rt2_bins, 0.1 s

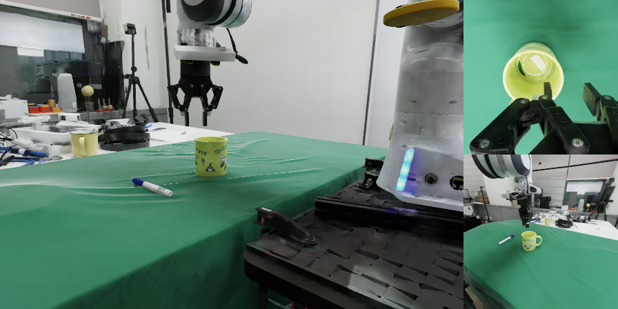R 495 100 144, 0 1 -100, 50 87 0, 38. Camera -111 648 236, 65 -73 -21, -75 -66 1

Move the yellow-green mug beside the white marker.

0 128 128 120 128 128 128 142
